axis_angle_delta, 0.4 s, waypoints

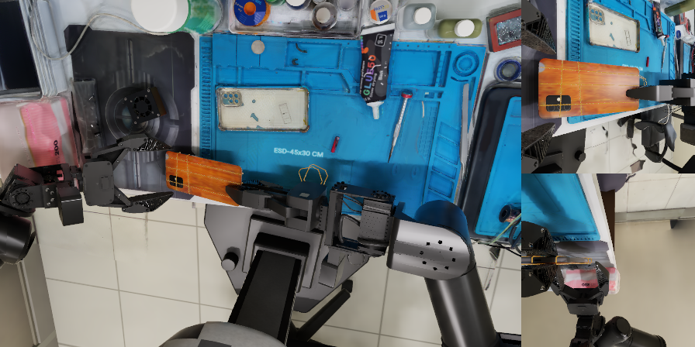R 245 76 68, -10 96 -26, -2 26 97, 8. L 241 199 36, 7 -78 -62, -100 -9 0, 86. Camera 527 -64 733, -34 13 -93, 15 -97 -19

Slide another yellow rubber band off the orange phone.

right rotation: -0.65 0.70 0.28 0.1; gripper: 0.0
left position: 0.2 -1.7 0.1; rotation: 0.89 0.37 0.27 0.7; gripper: 8.6
